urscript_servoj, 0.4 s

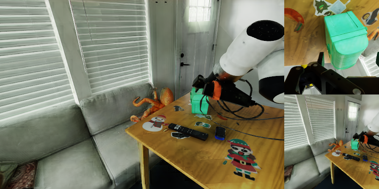R joints -66 -19 63 -141 -34 163 98, 580 -58 114, 52 -44 -73, 83 47 30, 87. Camera 354 536 374, 68 -62 -38, -70 -71 -9
servoj([-1.1517, -0.3349, 1.1013, -2.4617, -0.5999, 2.8425, 1.7160])
rq_move(0)

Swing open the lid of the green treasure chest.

servoj([-1.4369, -0.2919, 1.3495, -2.4040, -0.7298, 2.8711, 1.8405])
